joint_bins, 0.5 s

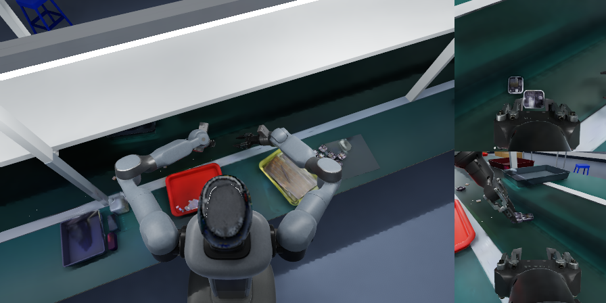R joints 9 55 -64 60 59 -3 -39, 639 -42 63, 27 77 -58, 94 -34 0, 51. L joints -17 -56 66 -82 -122 33 -47, 637 114 50, 44 -9 -89, -19 -98 0, 44. Camera -168 -18 1362, 50 2 -87, 0 -100 -2

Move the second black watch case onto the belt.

128 128 128 128 128 128 128 128 116 102 150 155 132 131 156 83
